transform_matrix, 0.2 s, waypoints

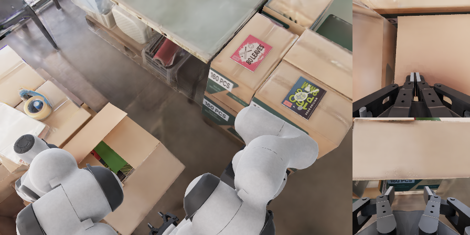R 172 93 274, 77 -4 -64, -5 -100 0, 50. L 601 200 380, 0 1 -100, 0 -100 -1, 1. Camera 36 121 1557, 27 -32 -91, -77 -63 0
right matrix: 0.641 -0.052 0.766 0.172 -0.030 -0.999 -0.043 0.093 0.767 0.005 -0.642 0.274; gripper: 0.050
left matrix: 1.000 -0.004 0.002 0.601 -0.004 -1.000 0.015 0.200 0.002 -0.015 -1.000 0.380; gripper: 0.001

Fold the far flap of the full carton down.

right matrix: 0.613 -0.006 0.790 0.193 -0.001 -1.000 -0.007 0.110 0.790 0.004 -0.613 0.238
left matrix: 1.000 -0.005 -0.007 0.584 -0.004 -1.000 0.005 0.198 -0.007 -0.005 -1.000 0.343; gripper: 0.000
